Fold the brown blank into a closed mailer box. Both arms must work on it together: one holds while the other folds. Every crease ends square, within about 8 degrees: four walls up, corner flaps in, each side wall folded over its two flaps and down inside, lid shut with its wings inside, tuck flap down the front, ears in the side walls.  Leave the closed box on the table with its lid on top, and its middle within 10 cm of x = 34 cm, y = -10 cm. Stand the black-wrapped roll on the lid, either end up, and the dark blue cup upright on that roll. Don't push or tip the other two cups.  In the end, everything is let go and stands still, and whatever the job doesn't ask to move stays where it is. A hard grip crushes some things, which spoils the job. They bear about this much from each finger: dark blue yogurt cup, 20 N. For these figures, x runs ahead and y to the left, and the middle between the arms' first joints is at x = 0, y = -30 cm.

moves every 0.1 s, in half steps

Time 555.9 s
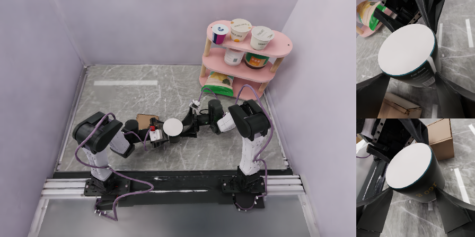C559 R507719363401508486491545589087 L494720360593517531522541411085

R497504499 L511492495506506498500
R497504499 L511490495506506498500
R497504499 L511490495506506498500
R497504499 L510490496506506498500
R497504499 L510490496506506498500
R497504499 L511490495505506497500
R497504499 L511490495505506497500
R497504499 L511490495505506497500
L510490496505506497500
L510490496505506497500
R500506500 L507492496505506497500
R501508502 L502492496505506497500
R502512503 L498492497505506497500
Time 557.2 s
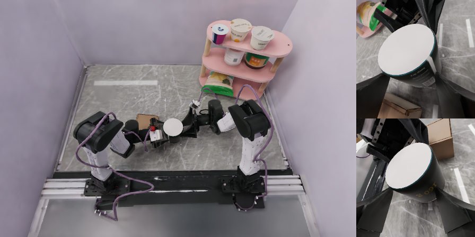C559 R507719363401509486491545589087 L494720360593517531522541412085

R505514504 L494492499505506497500
R505514504 L495492496505506497500
R505516504 L495492496503506498500
R503516505 L498494497503504498500
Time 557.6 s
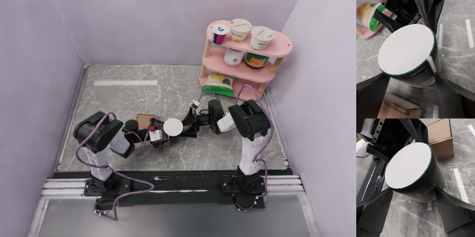C559 R507719363401509486491544589087 L494720359594516531522542412086

R502516503 L499494498503504498500
R499514503 L502494499
R498514504 L504492500
R495512503 L504492500
R494512502 L507490500
R492512503 L507488500
R492510503 L510486501
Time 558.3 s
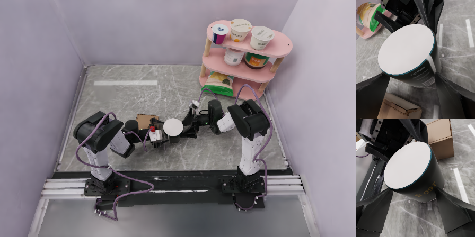C559 R507720363401509486491544589087 L494720359594516531522542412086

R492510503 L510486501
R492510503 L508486502
R492510503 L507486500
R492510503 L509486499
R492508503 L509486499
R494508502 L507486500
R494508502 L507486500
R494508502 L507486500
R494508502 L509486499503504498500
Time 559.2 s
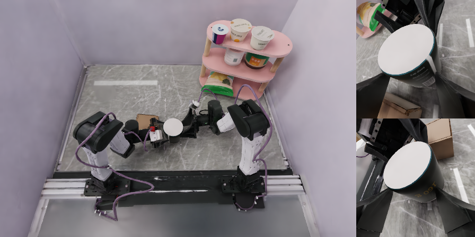C559 R506720363401509486492544589087 L494720359594517531522542412086

R494508502 L507486500
R494508502 L508488502503504498500
R495508503 L508488502503504498500
R495510503 L507488500505504497500
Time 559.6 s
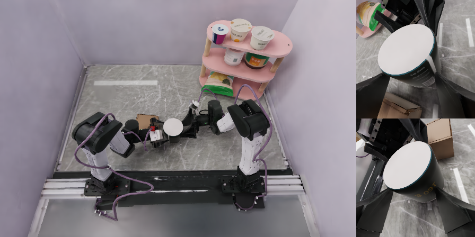C559 R506720363401509486492544589087 L494720359593517531522541412086

R495508503 L507488500505504497500
R494508502 L507488500505504497500
R495508503 L507488500505504497500
R495508503 L507488500505504497500
R494508502 L507488500505504497500
R494508502 L507488500505504497500
R494502502 L507482500505504497500
R495496503 L507476500505504497500
R494490502 L507470500505504497500
